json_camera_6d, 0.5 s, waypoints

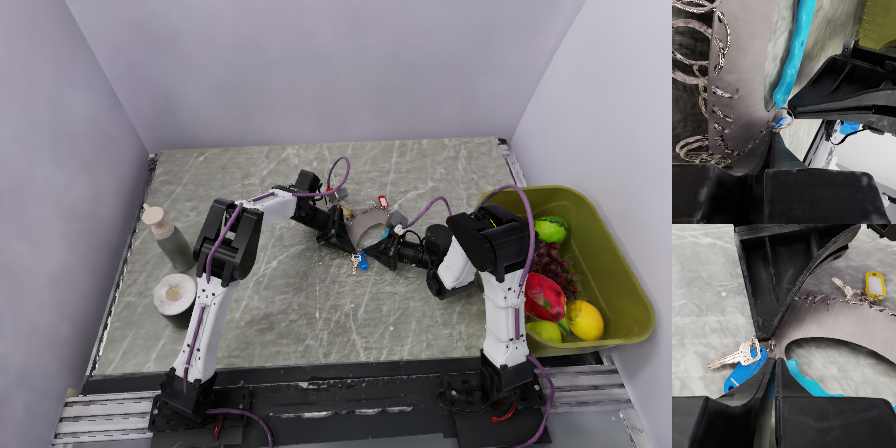R 84 69 982, -91 -23 34, 39 -76 53, 2. L 39 62 995, 86 41 32, 48 -38 -79, 2. Camera 881, -2 -57 -82
{"right": {"position": [0.084, 0.069, 0.982], "rotation": [-0.140, -0.611, -0.779, 0.385, -0.758, 0.526], "gripper": 0.002}, "left": {"position": [0.039, 0.062, 0.995], "rotation": [0.196, -0.830, 0.523, 0.480, -0.384, -0.789], "gripper": 0.002}}

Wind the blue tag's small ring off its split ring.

{"right": {"position": [0.082, 0.069, 0.980], "rotation": [-0.132, -0.610, -0.782, 0.361, -0.764, 0.535], "gripper": 0.000}, "left": {"position": [0.041, 0.064, 0.994], "rotation": [0.201, -0.827, 0.525, 0.481, -0.383, -0.789], "gripper": 0.000}}
